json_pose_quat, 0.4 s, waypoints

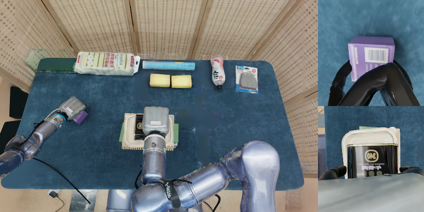R 383 22 261, -2 37 -93, 100 -2 -3, 92, tips -12 79 135, -18 156 142, -26 78 90, -36 77 70, -51 84 60. L 495 399 34, -12 8 -99, 85 -51 -14, 61, tips 24 83 125, 42 134 141, 37 73 85, 46 78 65, 62 74 56. Camera 230 -13 859, 36 0 -93, 3 -100 1
{"right": {"position": [0.383, 0.022, 0.261], "rotation": [0.140, -0.704, -0.685, -0.124], "gripper": 0.092, "thumb": [-0.012, 0.079, 0.135], "index": [-0.018, 0.156, 0.142], "middle": [-0.026, 0.078, 0.090], "ring": [-0.036, 0.077, 0.070], "little": [-0.051, 0.084, 0.060]}, "left": {"position": [0.495, 0.399, 0.034], "rotation": [0.063, -0.869, -0.490, 0.035], "gripper": 0.061, "thumb": [0.024, 0.083, 0.125], "index": [0.042, 0.134, 0.141], "middle": [0.037, 0.073, 0.085], "ring": [0.046, 0.078, 0.065], "little": [0.062, 0.074, 0.056]}}

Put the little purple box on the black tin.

{"right": {"position": [0.383, 0.022, 0.272], "rotation": [0.141, -0.704, -0.685, -0.122], "gripper": 0.096, "little": [-0.051, 0.084, 0.061]}, "left": {"gripper": 0.015}}
